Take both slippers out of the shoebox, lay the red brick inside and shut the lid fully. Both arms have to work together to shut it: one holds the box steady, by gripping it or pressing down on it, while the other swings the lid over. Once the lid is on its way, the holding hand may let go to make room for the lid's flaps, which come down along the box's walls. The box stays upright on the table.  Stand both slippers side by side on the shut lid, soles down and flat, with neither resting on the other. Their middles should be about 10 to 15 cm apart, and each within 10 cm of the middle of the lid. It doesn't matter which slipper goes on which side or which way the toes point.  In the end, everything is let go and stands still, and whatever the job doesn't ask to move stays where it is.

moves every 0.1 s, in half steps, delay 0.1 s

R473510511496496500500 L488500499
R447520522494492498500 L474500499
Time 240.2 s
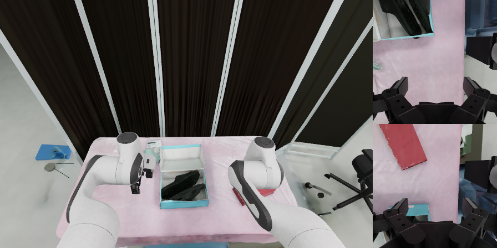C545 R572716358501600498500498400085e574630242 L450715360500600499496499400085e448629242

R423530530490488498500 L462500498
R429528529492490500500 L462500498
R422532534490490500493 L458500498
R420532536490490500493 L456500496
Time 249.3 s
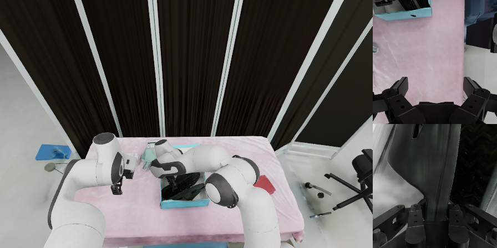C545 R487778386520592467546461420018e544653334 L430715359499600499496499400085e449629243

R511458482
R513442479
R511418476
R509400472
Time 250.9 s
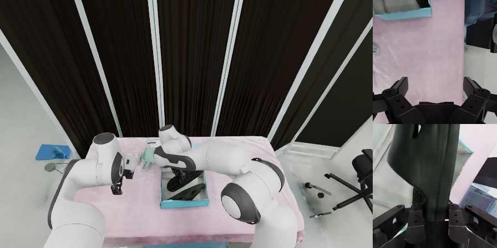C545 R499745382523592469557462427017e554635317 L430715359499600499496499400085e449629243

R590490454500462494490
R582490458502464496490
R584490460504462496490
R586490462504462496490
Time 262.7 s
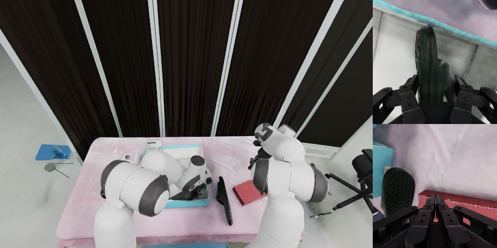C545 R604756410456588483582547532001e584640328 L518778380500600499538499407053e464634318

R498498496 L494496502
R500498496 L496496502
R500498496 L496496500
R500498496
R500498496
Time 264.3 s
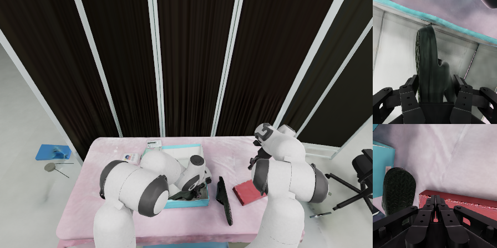C545 R604756410456588483582547532001e584640328 L517778381500600500537500407053e464634317

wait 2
L499484516500498500490
L497470532500496500490
L494436546500490500490
L493408556500486500490
L496378548500488500490
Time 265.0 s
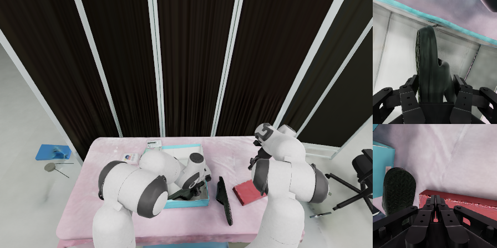C545 R604756410456588483582547532001e584640328 L516774383500600499540499408052e463633315

L498358534502490500490
L489350518502488500490
L476350509502484500490
L446394505500476502490
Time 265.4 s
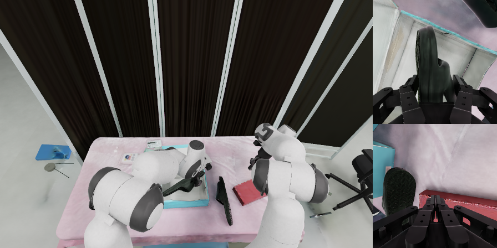C545 R604756410456588483582547532001e584640328 L516755388500600500546499411052e461628306

L420436504500470502490
L408474504500466502490
L398498501500462500490
L396504499500460500490
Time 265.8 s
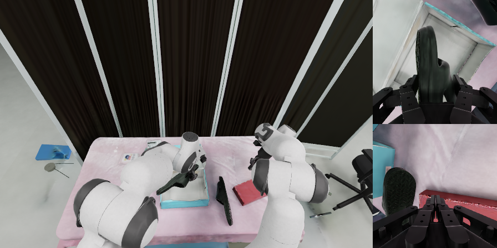C545 R604756410456588483582547532001e584640328 L506744389500600500557500418052e458624295

L402502499500460500490
L404498502504460500490
L406496504504458502490
L410496506506458502490
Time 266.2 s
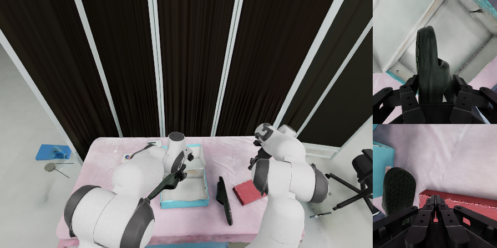C545 R604756410456588483582547532001e584640328 L490745388499600498570499429052e456623292

L408496506506458500490
L406496508506458500490
L406498508506460500490
L406498508506458500490
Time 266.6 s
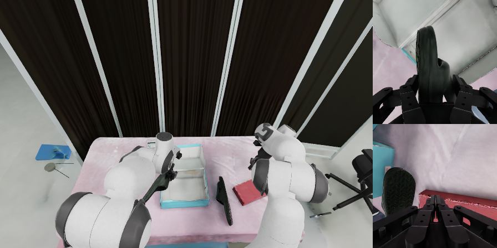C545 R604756410456588483582547532001e584640328 L476745388498600498582500443052e454623289

L405498510506458500490
L409498510508460502490
L407498510508460502490
L405500510508460502490
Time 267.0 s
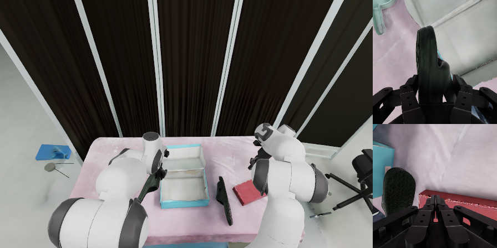C545 R604756410457588483582547532001e584640328 L462745388499600498591500459052e452622287

L403500510506460502490
L401500509506460504490
L399500511506458504490
L401500511506460506490
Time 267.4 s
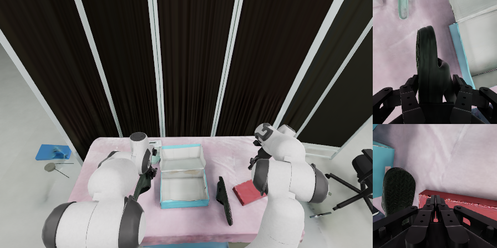C545 R604756410457588483582547532001e584640328 L448746387500600498597500477052e451622287

L401512511506462506490
L401528511506464506490
L407538514504466506490
L427566515502474506490
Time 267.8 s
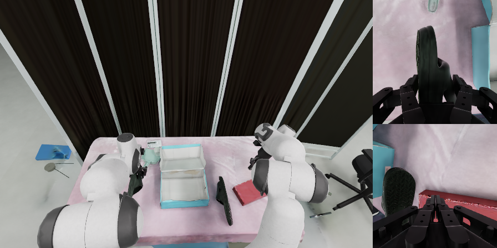C545 R604756410457588483582547532001e584640328 L434747387500600499600500495052e449622288

L449586516502482506490
L465602516502488506490
L477608517502492506490
L481600517502494506490
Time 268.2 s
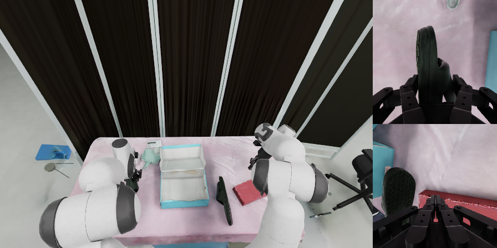C545 R604756410457588483582547532001e584640328 L428757387499600499600501503052e446624295

L481588517502496506490
L483572519502496504490
L483558519502496504490
L483548519502496504490
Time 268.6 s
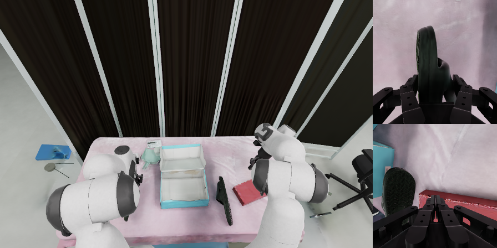C545 R604756410457588483582547532001e584640328 L427769386499600499600501503052e443626304

L483540519502496506490
L483534521504496506490
L485530521504496506490
L487530521504496504490
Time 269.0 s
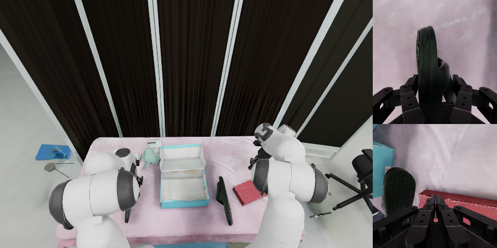C545 R604756410457588483582547532001e584640328 L427774386499600498600501504052e442628308

L487530521
L487530521
L487524521
L487518521
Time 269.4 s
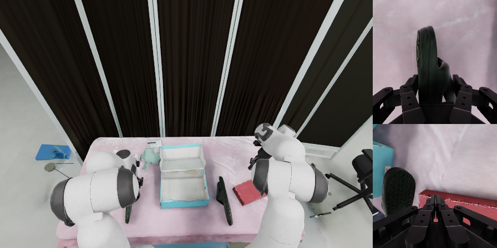C545 R604756410457588483582547532001e584640328 L427777386499600499600501504052e441629310

L487514521
L487510523502498504490
L489510522502498504533
L493510516502500502533
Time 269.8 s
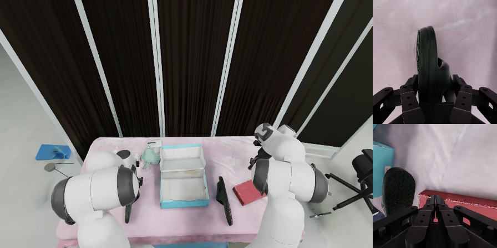C545 R604756410457588483582547532001e584640328 L426777387498600499600502505052e441630312

L500508510502500502533
L502506502500500500526
L504502498498500500517
L502498496500500500508
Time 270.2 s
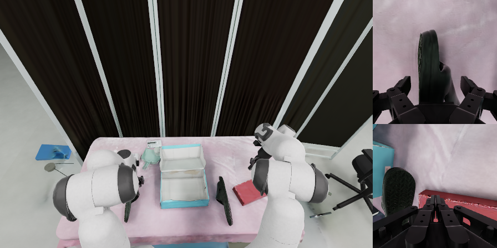C545 R604756410457588483582547532001e584640328 L425779389497600500600503505081e440631314

L500496496
L500496496
L500496496
L500496496
L500496496
L500496496
L500496496
L502496496
L502496496
L502496496
L502496496
L502498494
L502498496
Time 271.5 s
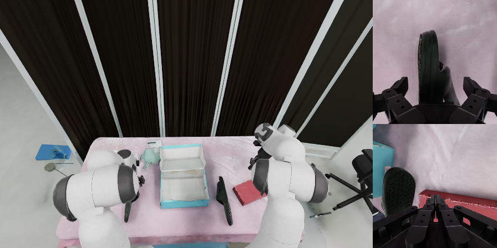C545 R604756410457588483582547532001e584640328 L425779389497600500600503505085e440631314

hold
hold
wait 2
L500472500
L500442500
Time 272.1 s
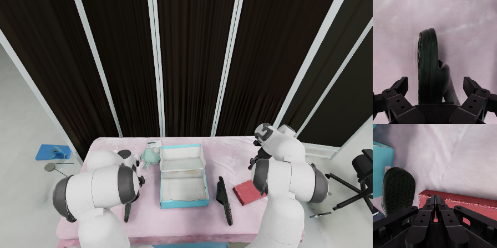C545 R604756410457588483582547532001e584640328 L425778389497600500600503505085e441630312

L500414498
L502422496
L508416494
L514414493
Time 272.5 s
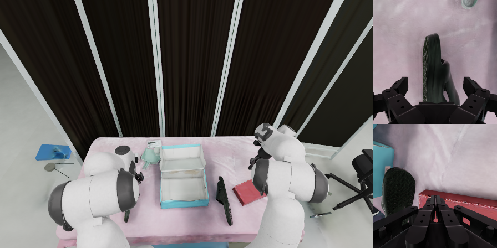C545 R604756410457588483582547532001e584640328 L424769390495600501600505506085e443627306

L518408491496500496500
L516430491496502496500
L539440490498500492495
L563450489498500490495
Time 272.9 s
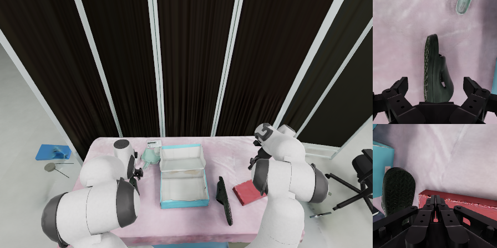C545 R604756410457588483582547532001e584640328 L426757389495600501600505507084e445624296

L581454488498500490500
L595468484498500490495
L601480483499496488495
L603492479499494488500
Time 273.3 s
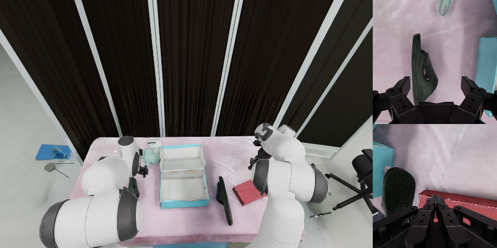C545 R604756410457588483582547532001e584640328 L437750389499600502600501507076e448623290

L575498481496494490500
L573500481498494492494
L577498484498494490494
L591498484498494490500
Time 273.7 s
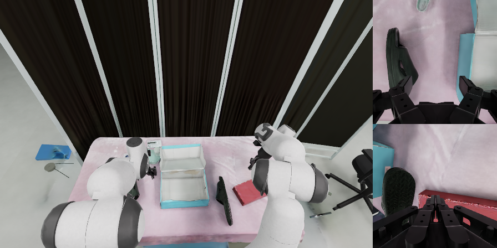C545 R604756410457588483582547532001e584640328 L449750387502600502600498509070e450622287

L575498489500494492500
L577498490500494492495
L581498490500494490495
L591498490503494488500
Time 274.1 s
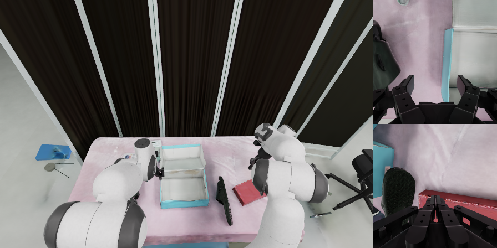C545 R604756410457588483582547532001e584640328 L461750385505600502599494511065e452622286

L572498493502494490500
L576500494502494492494
L580500494502494490494
L592500492502494490500
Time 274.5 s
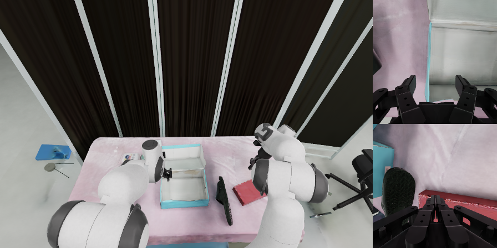C545 R604756410457588483582547532001e584640328 L472750383509600502599491513059e453622285

L572500495502494492500
L576502496502494492495
L580502496502494490495
L592502494503492488500
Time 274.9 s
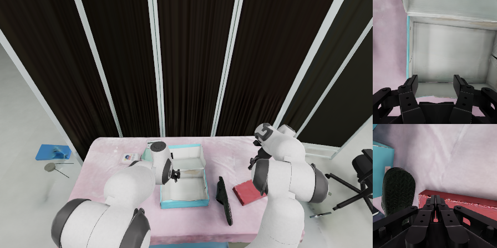C545 R604756410457588483582547532001e584640328 L484749382512599503598488514054e455622284

L574504497502494490500
L578506498502494490495
L582506500502494490495
L596508498501494488500
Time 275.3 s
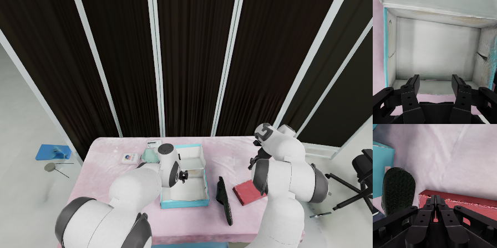C545 R604756410457588483582547532001e584640328 L495749380515599505597484516049e456622284

L578510500500494490500
L584510502498494490494
L590508506498494490494
L604508507501494488500
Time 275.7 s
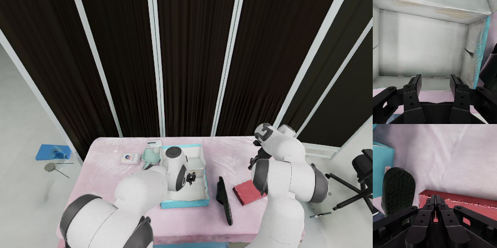C545 R604756410457588483582547532001e584640328 L506749377518598507597481518043e457622284

L588508510499494488500
L592508508499494488495
L596508508499494488495
L606508507499492486500
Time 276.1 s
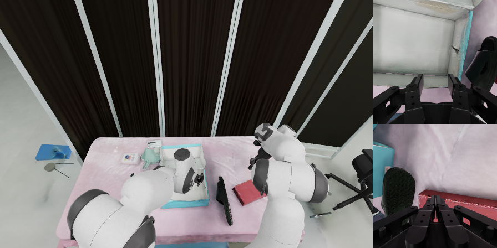C545 R604756410457588483582547532001e584640328 L517749376520598508596478520037e459623286

L590508508499494488500
L592508506499494488494
L596508506499494488494
L606508507499494488500
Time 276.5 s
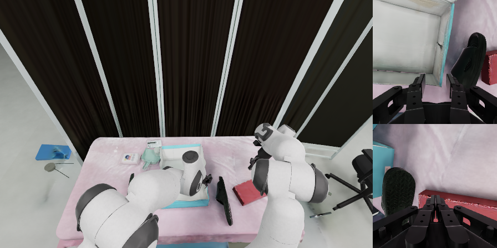C545 R604756410457588483582547532001e584640328 L529749375524597510594474522031e461624289

L588508508498496490500
L592510508498496490495
L594510510498496490495
L606510509498496490500
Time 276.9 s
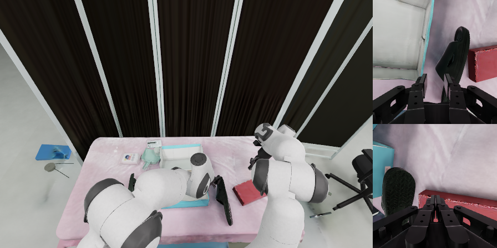C545 R604756410457588483582547532001e584640328 L540748373528595511593470524026e463625293

L588510510498496492500
L592510508498496490495
L596510508498496490495
L608510507500496490500
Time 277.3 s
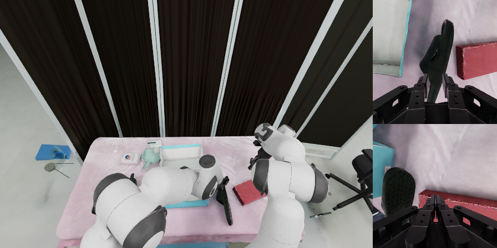C545 R604756410457588483582547532001e584640328 L552748372531594512591467526021e466626298

L590510510500496490500
L592512510498496490494
L594514512498494490494
L604512513500494490500
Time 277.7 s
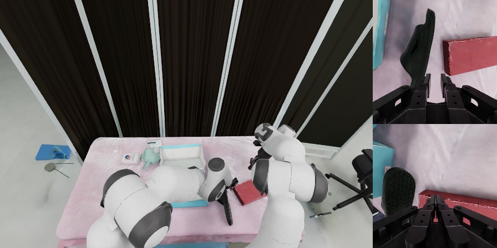C545 R604756410457588483582547532001e584640328 L564748370534593513589464527015e469628302

L585512514500496492500
L592514512498496492495
L595514514498496492495
L605512515500494490500
